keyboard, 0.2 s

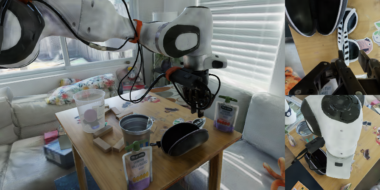R 188 323 609, 9 100 4, -48 1 88, 32. Camera 398, -1 38 92, 100 3 0

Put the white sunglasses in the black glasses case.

> f10
